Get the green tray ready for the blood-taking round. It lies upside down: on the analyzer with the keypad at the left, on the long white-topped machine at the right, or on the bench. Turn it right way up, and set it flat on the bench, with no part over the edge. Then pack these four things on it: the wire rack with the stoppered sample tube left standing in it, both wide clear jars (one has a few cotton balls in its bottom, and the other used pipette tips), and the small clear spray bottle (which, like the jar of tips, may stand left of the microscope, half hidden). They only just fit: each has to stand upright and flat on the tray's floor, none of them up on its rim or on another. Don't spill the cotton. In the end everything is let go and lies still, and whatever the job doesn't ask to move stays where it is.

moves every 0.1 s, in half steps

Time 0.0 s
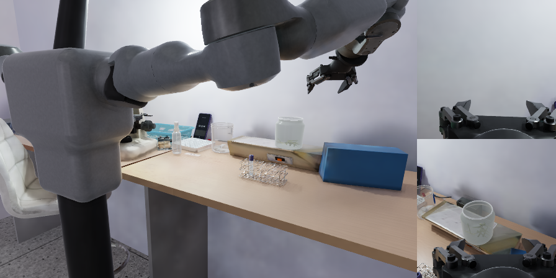C513 R587510455504557582600497497090e512489340 L416512617566528570572499431089e296482511

L470502500495498491500
L439504499491494481500
L426508500488492478500
L432508492488496478500
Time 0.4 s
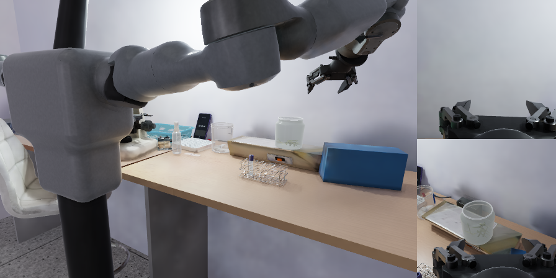C513 R587510455504557582600497497090e512489340 L404513617567524570574486434089e289492505

L432504492490496477500
L431504493488494478500
L434502488488494478500
L434500485490494477500
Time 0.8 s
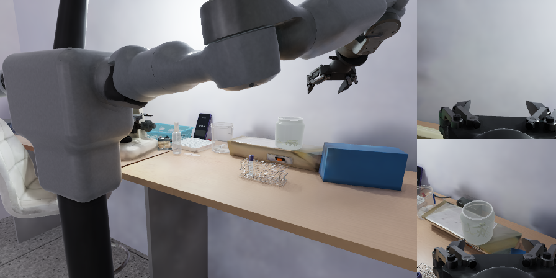C513 R587510455504557582600497497090e512489340 L390515615568520571573468439089e283508494

L434504485490494477500
L434504485491494478491
L433504480491494478491
L434506479490494477493
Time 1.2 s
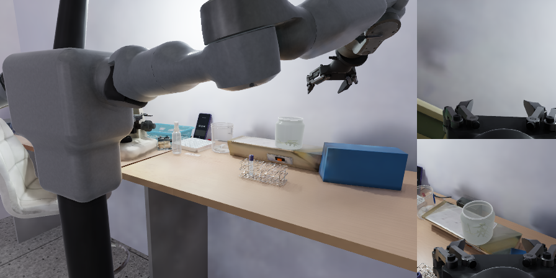C513 R587510455504557582600497497090e512489340 L376516611567515573569452446081e282523483

L436508478490494477491
L434510476488494478492e495528442
L434508476488494478495e492512445
L433512478489494480491
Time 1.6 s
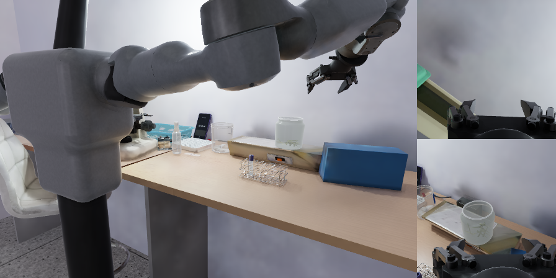C513 R587510455504557582600497497090e512489340 L362518606566510574562437453072e282530471

L433516478489492480492
L433516478488492478494
L434514476490494477491e491488446
L431516479490494477492e485472446
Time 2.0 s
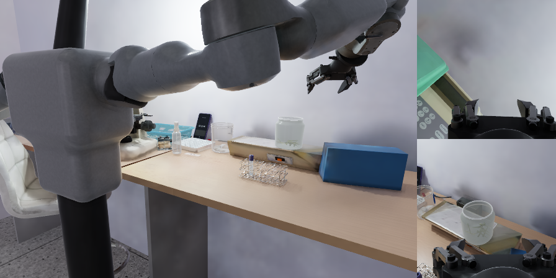C513 R587510455504557582600497497090e512489340 L349521601564505577552424461061e282533460

L429524479488492481495
L429522479488492481490
L431520479488494478491e492476459
L431520482488494478494e486460461
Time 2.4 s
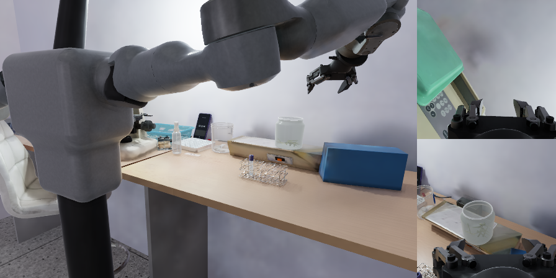C513 R587510455504557582600497497090e512489340 L336524597562501579540414470051e281531451

L427532486487492483494
L425530487487492480495
L420536487485490478500e491468473
L500500500500500500500
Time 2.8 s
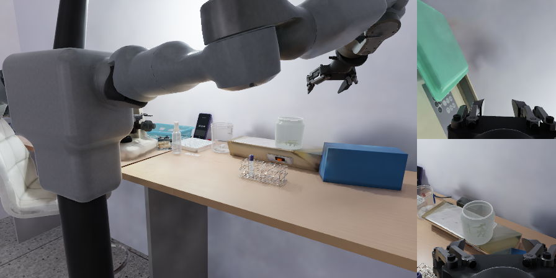C513 R587510455504557582600497497090e512489340 L331523595561498579532409473046e279527448

L500500500500500500500
L497504497497500494500
L497508500
L506500500
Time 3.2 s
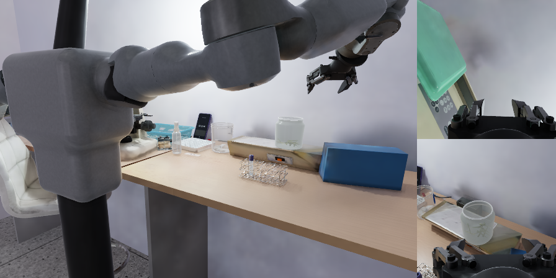C513 R587510455504557582600497497090e512489340 L331523595561498579531409473046e280528449

Le496490501
Le496490501
hold
hold
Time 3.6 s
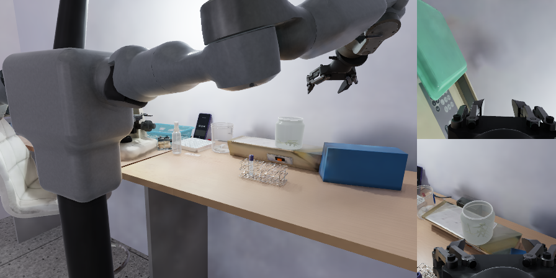C513 R587510455504557582600497497090e512489340 L331524595561498579531409474046e279527448

hold
L500498500504494513500
L500500500508486526500
L504500496509486530500
L506502495507486529500e492468480
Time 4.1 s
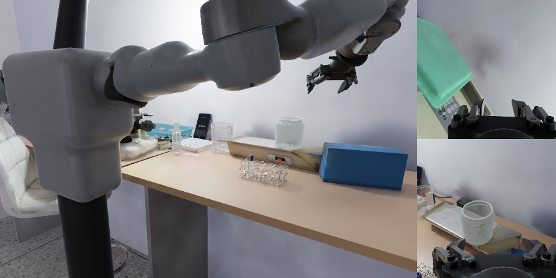C513 R587510455504557582600497497090e512489340 L331523595553504584549417473046e279526445

L504502496507486529500e492466480
L509506495507486531500
L506502497527496559500
L507500496543508588500
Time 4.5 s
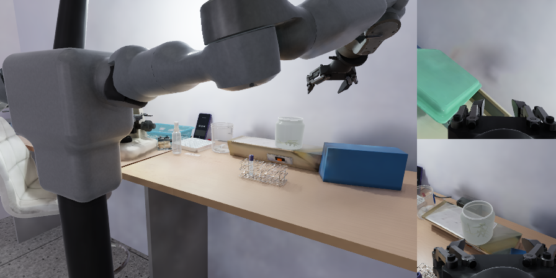C513 R587510455504557582600497497090e512489340 L332524595546508589577447465046e278520443

L501500499549510594500
L503500497549510594500
L503504497546510594500
L506502497546510594500
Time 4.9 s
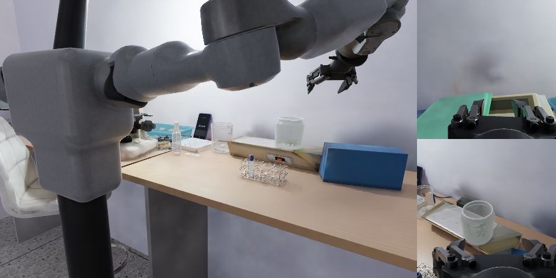C513 R587510455504557582600497497090e512489340 L332524594546508588585525454046e277513442

L504502499547510592500
L501502499549510594500
L492516497530498568500
L482528495511488539500
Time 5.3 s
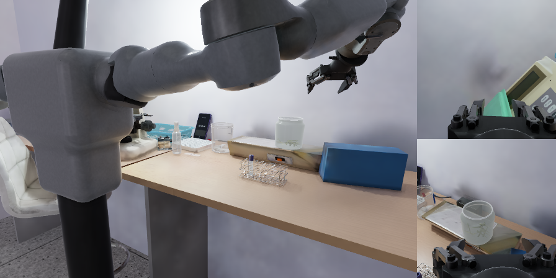C513 R587510455504557582600497497090e512489340 L331525594542509590553578467046e276507442

L478534491507486531500
L476534492509484533500
L478536491506484533500
L481536491506484533500
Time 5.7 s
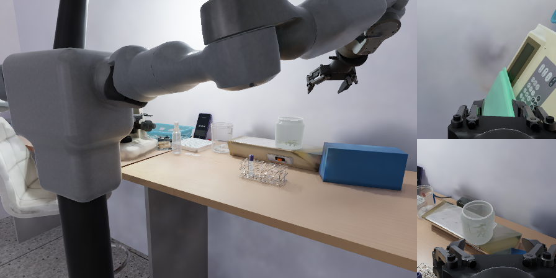C513 R587510455504557582600497497090e512489340 L325532593527512595535591478046e276504440

L478536491509484533500e500494500
L481538491507486531500e498494507
L482532492507486529500
L486528494506488524500
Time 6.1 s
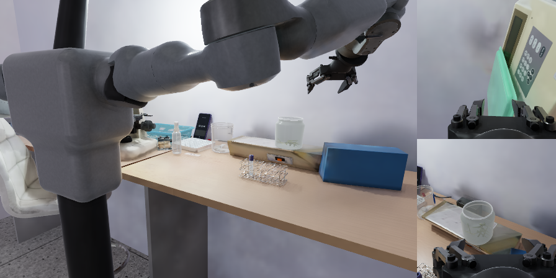C513 R587510455504557582600497497090e512489340 L320537592513510599516598488046e276502441

L492526494502492520500
L496516496500496511500
L494512497503496509500
L492512497504494513500
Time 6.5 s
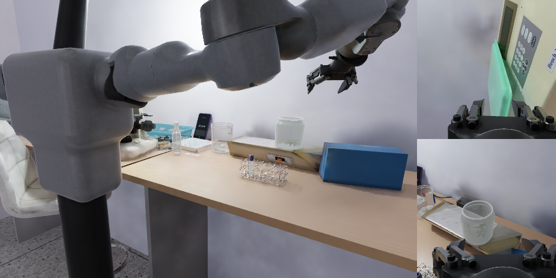C513 R587510455504557582600497497090e512489340 L318540592508509599507599490046e275501444

L492518497501494513500
L494516497502494511500
L493516495504494513500
L496514496501498510500
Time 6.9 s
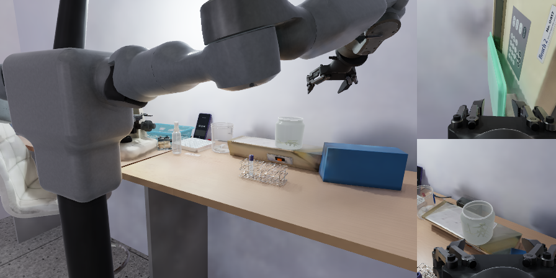C513 R587510455504557582600497497090e512489340 L316542591503507600498600493046e275501446

L499508499
L497504500
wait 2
L498506527
L498508548
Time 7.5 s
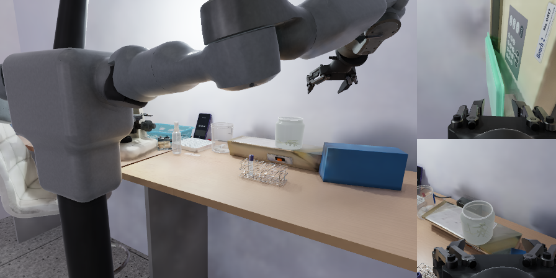C513 R587510455504557582600497497090e512489340 L317543594503507600497600493046e275501449

L496506539
L493508531
L496508531
L499506531
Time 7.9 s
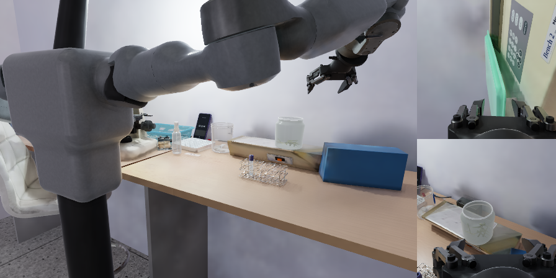C513 R587510455504557582600497497090e512489340 L317544602503507600497600493046e274503456

L495504518
L497504514
L497504514
L498504515
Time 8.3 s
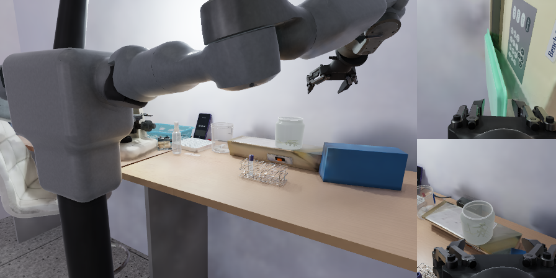C513 R587510455504557582600497497090e512489340 L316544605503507600497600493046e274503460

L498506515
L499506514
L499504514
L498504510
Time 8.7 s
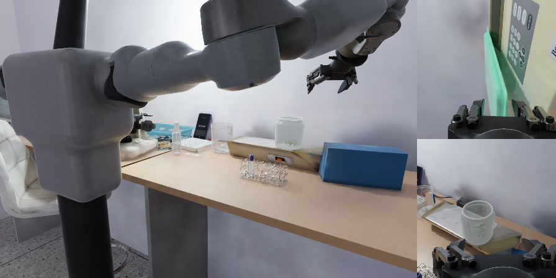C513 R587510455504557582600497497090e512489340 L316544608503507600497600493046e274504462

L500504506500498500460
L499504501500498500460e501510499
L500502500501500499467e502510496
L496504498499500499486
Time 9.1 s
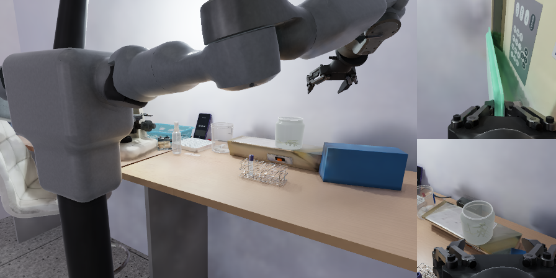C513 R587510455504557582600497497090e512489340 L317544609503506600497600494015e275505463

L497508497497500500486
L497508497497500500486
L497508497
L497508497
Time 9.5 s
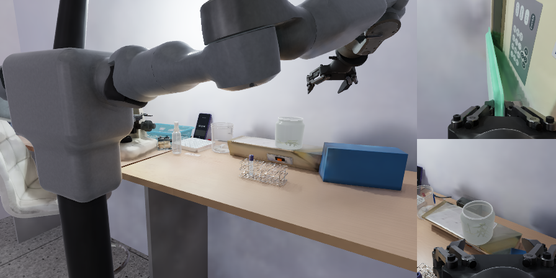C513 R587510455504557582600497497090e512489340 L316544608503506600497600494015e275505463

L499508499
L499508499
L499506499
L499506499
L499504499
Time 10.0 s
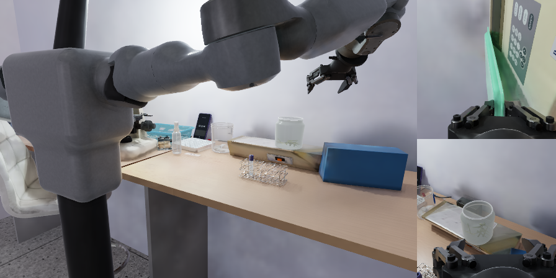C513 R587510455504557582600497497090e512489340 L316544608503507600497600493015e275505462

hold
hold
L501468504506498495490
L504432507512498492490
L505402512517500492490
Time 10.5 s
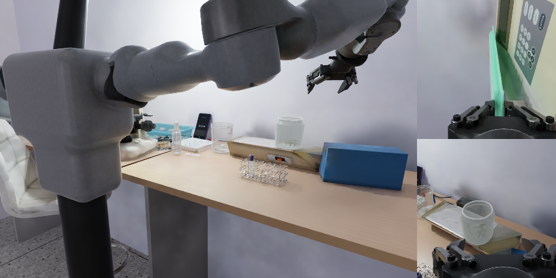C513 R587510455504557582600497497090e512489340 L316539608502505600501600495013e275506461

L509390513522500491487
L512386513523500490489
L514382512523502490489
L511382512522502491489
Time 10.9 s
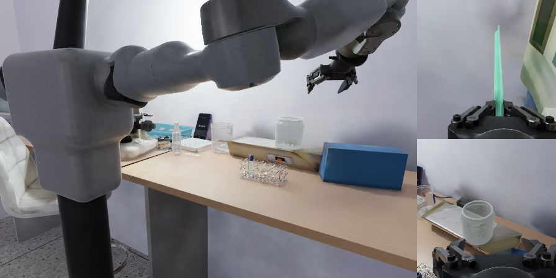C513 R587510455504557582600497497090e512489340 L317523610501496600508600504012e275508460

L512382510523500492490
L511414506517500495490
L510450502511502498490
L506468500508502500490
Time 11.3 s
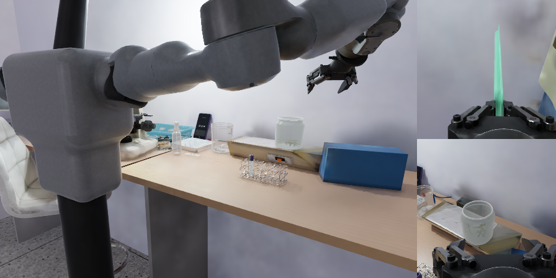C513 R587510455504557582600497497090e512489340 L318514611501490600511599509012e275509460

L504468502508502500490
L504468502508500500490
L503468500508500500490
L506476500506502500490
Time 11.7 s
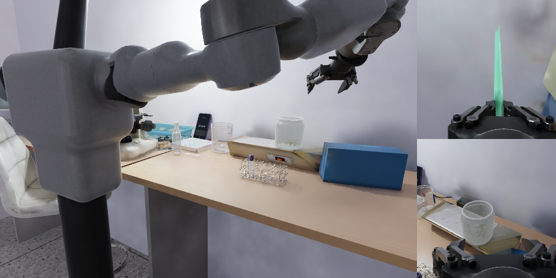C513 R587510455504557582600497497090e512489340 L318512611501488599511599512012e275509460

L506486500
L503492500
L501494501
L500496500
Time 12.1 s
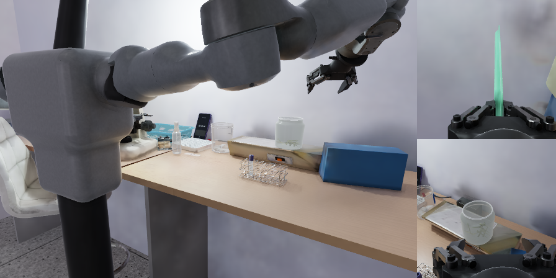C513 R587510455504557582600497497090e512489340 L318511612502487599511599513012e275509460

hold
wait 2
L517480495501504516490
L533460489500510533490
L543452485500514535490
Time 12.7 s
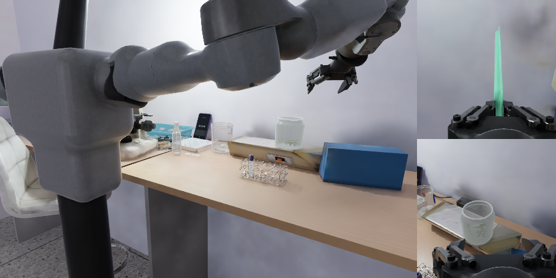C513 R587510455504557582600497497090e512488340 L323505610509487599496599513012e275507459

Re493470498 L540454485500512535490
Re490464498 L543458485500512535490
R502508493 L545456483503514535490
L543458482503514535490
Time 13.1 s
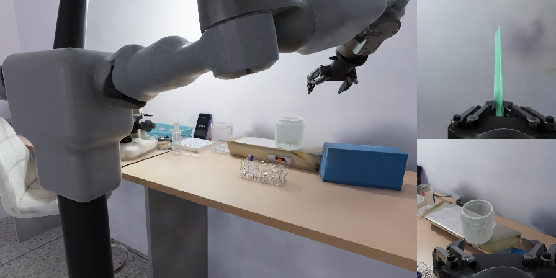C513 R587510454504557582600497497090e511485340 L332496607522490597471594516012e274502457

L543460482503512535490
Re491464503 L545460480506512536490
Re490460501 L546462479507514534490
R502506496 L546466479507514534490
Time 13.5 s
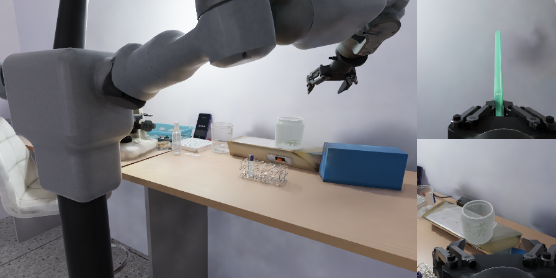C513 R587510454504557582600497497090e510481340 L342488603534493594449583524012e274500455

L546466479507514534490
R500496503 L548466478509514533490e500508506
R500496503e493468504 L546464479510514534490e500514508
Re493466504 L549464479511514533490
